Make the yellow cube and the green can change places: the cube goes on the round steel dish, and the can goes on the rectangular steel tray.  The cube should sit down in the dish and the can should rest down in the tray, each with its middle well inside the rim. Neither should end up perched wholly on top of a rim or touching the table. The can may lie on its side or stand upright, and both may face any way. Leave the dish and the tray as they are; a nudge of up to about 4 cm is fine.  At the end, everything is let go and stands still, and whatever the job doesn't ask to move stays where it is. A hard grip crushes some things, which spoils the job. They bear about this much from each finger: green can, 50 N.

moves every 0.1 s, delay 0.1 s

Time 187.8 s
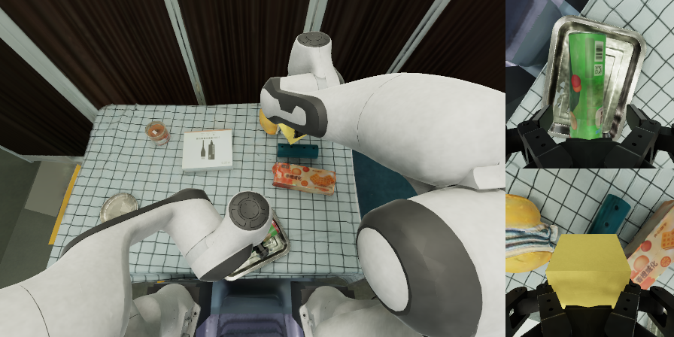C566 R531668360500600500544500410057e551555255 L495680271498600499439499579085e423548211

L502503499498502501500
L502503500
L503502501
L503500502
L503499503
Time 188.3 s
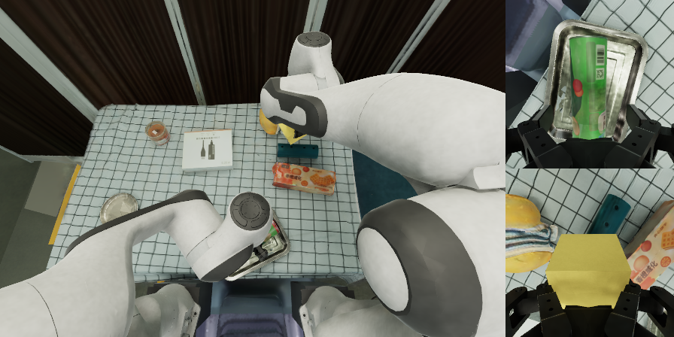C566 R531668360500600500544500410057e551555255 L494681270497600498440500580085e424547212

L502498503
L501499502
hold
hold
hold
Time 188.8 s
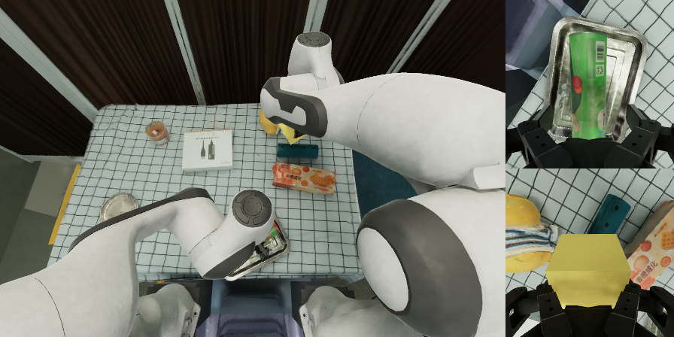C566 R531668360500600500544500410057e551555255 L495681271497600497440500580085e425547213

hold
L498499501500499500500e499500499
L496498506500496500500e500500499
L491497515500493500500e502500498
L484495525500488500500e503500497
L476494536501482500500e506500496
L468493545501477500500e508500496
L459491551501473500500e510500496
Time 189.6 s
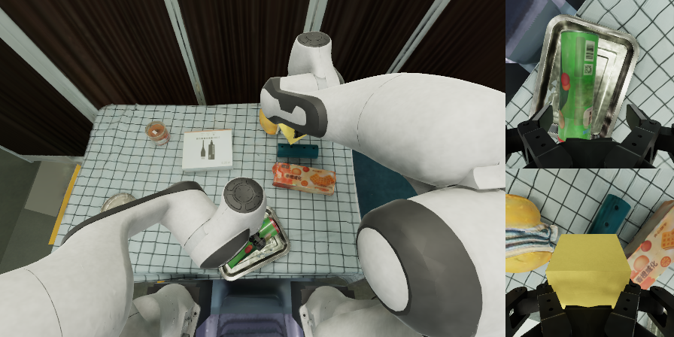C566 R531668360500600500544500410057e551555255 L490679279498600497430501572085e426547213

L451490554501470501500e511499497
L442489556501467501500e512499499
L433489556501464501500e513499500
L422489555501462501500e514499502
L412488551501460501500e515499503
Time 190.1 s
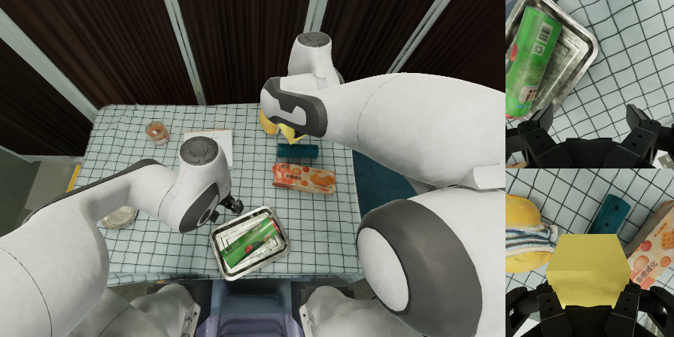C566 R531668360500600500544500410057e551555255 L471675298500600497410501543085e428547211

L403487545501459502500e515499505
L396486537500457502500e514499506
L390486527500456502500e513499507
L385486517500456502500e512499508
L383486506500456502500e510499509
